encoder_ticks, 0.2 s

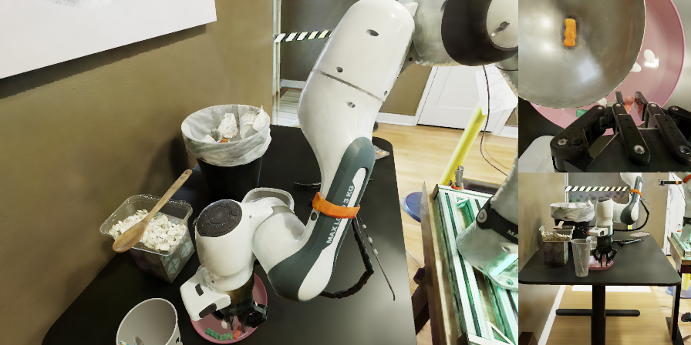R joints 14 47 18 -108 -26 151 -50, 510 340 16, -1 2 -100, -98 -17 0, 23. Camera 345 556 642, 33 -73 -60, -92 -38 -4
2210,2581,2254,817,1748,3771,1479,23

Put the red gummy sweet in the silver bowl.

2209,2578,2255,812,1748,3774,1479,0
